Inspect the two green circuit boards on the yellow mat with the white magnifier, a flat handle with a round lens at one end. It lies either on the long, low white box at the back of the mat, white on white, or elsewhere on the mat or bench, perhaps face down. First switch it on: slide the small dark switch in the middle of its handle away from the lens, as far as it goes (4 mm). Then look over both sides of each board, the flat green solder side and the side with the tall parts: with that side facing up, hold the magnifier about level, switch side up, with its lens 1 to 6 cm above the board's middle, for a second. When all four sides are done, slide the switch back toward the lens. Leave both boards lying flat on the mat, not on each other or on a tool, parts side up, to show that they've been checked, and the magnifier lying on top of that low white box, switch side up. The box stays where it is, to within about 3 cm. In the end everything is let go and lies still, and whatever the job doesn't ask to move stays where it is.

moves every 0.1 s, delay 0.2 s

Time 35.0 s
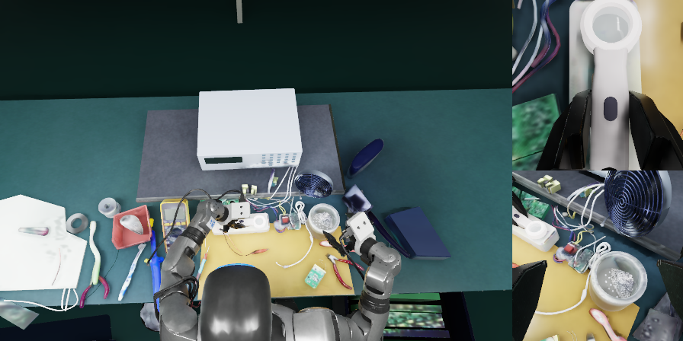C565 R555713312450554568581502558082e565708245 L490757323557583500503498400026e449707282

L496499503
L498499502
hold
hold
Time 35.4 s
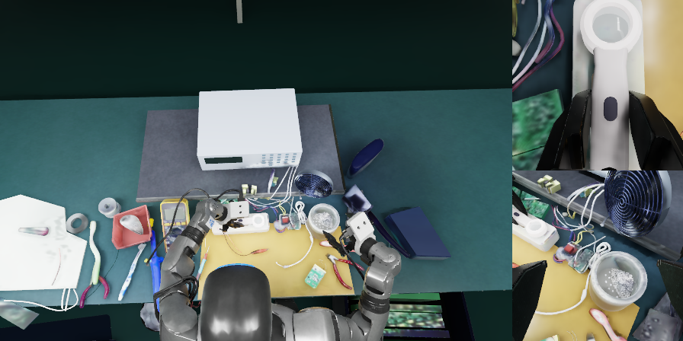C565 R555713312450554568581502558082e565708245 L489757324556583501504498400026e449707282

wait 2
L500499500500500500523
L500499500500500500523
L501499500500500500519
L503499499
L502499499
